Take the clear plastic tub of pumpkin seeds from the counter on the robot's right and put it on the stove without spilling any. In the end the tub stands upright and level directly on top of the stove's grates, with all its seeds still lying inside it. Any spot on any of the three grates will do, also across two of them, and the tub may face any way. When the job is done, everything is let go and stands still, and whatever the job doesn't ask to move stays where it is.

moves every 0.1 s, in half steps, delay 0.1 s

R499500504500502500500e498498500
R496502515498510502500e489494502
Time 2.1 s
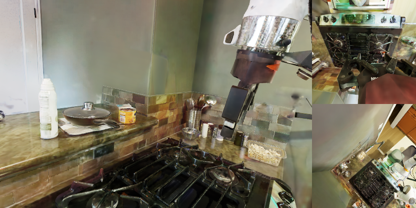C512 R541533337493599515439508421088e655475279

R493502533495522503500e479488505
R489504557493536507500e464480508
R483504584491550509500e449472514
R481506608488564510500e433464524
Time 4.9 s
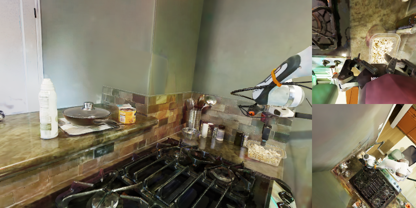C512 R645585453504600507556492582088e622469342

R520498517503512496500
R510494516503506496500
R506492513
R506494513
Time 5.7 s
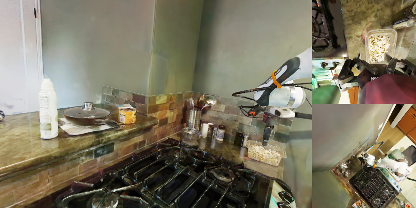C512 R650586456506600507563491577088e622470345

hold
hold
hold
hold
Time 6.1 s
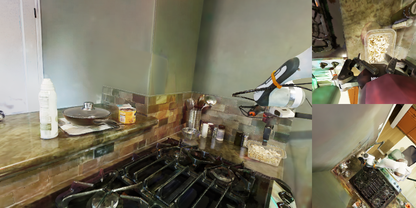C512 R650586456507600507563490577088e622471345

hold
R495518491500494500469
R492534487500490500469
R492534485500488500471
R492542485500486502466
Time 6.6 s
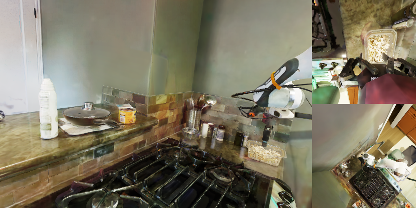C512 R650587456507599507563490577075e622471346

R494540485500484502476
R496538487500486502486
R494534489499486504500
R493528491501490504500
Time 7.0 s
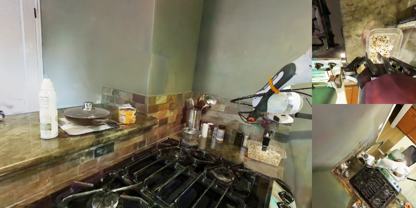C512 R650593455508599507559490580040e622472348

R493526493501492504500
R493524493501494506500
R491520493501494506500
R491516493501494506500
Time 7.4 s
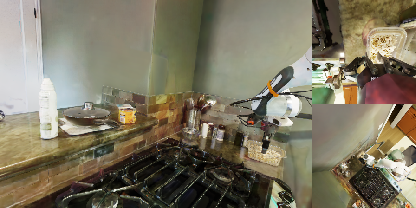C512 R650597455509599507557489581040e622473350

R489514492501494506500
R489512492501494506491
R489510492501496506491
R489508492501496508479
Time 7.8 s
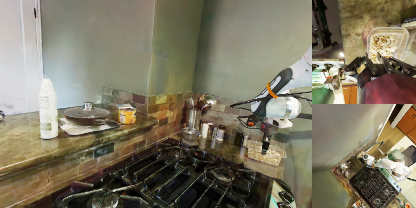C512 R651598456509599507557489581034e622474351

R489508492501496508486
R489508492503496509473
R489508492503496507483
R491506493501496506484
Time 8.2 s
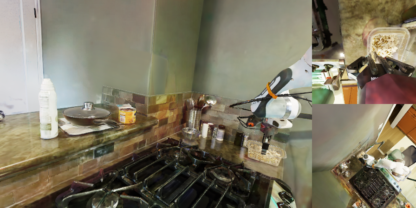C512 R650599455508599507557489581012e622474351

R493504493501496504493
R493504493501496504500
R493504493501496504500
R493504493
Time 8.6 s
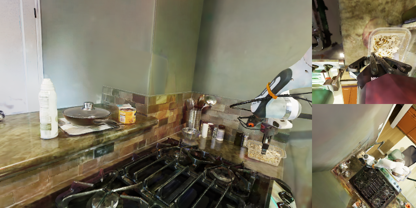C512 R650599456508599508557489582003e622474351

R493502491
R493502491
R493502491
R495502491
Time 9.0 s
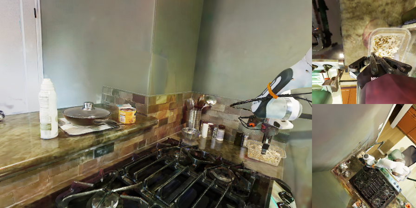C512 R650599456507599509556489582003e622474351

R495502491
R497502493
R499502494
R501502496
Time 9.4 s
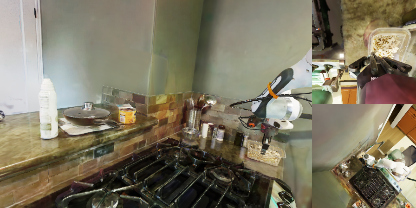C512 R649599455506599509555489583003e622473350

R501502496
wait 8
R500484498
R500464498
R495438495
R490412498
R480390499
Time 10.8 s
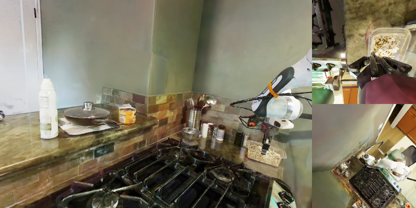C512 R648599453505600507556492583003e622473349

R471378502505498497498
R454388495505496497498
R441406489505494495498
R432428481505492495498
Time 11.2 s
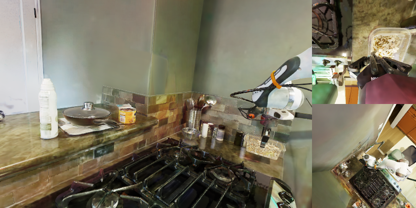C512 R642587451503600506554494584003e622469342

R425442478505492495498
R423450478505492495498
R423454478507492495498
R425454478507492495498
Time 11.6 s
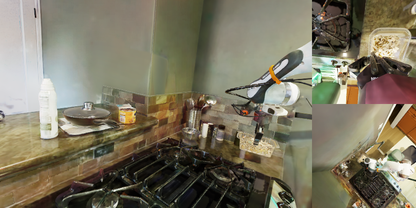C512 R630583446503600505549494587003e620466335

R425456478507494495498
R426456480509494495498
R426456482509494495498
R426458482509492495498
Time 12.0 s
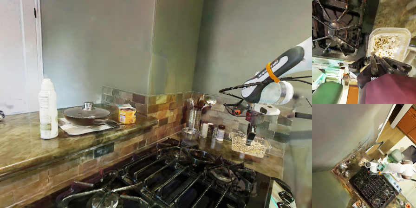C512 R618583441502600505545495589003e619465330

R424460484509492495498
R423460486509492495498
R423462486511492496498
R423462488511494496498
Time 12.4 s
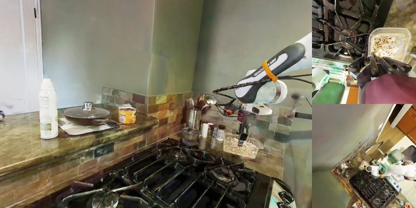C512 R604582435502600504540495592003e618464326

R423462488511494496498
R421462489511494496498
R420462491511492498498
R420462493511492498498
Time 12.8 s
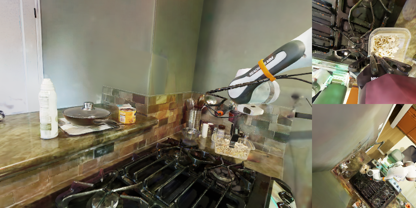C512 R591582429503600504535495594003e617463323

R418462493511492498498
R418464493511494498498
R416464493511496498498
R416464491511498498498
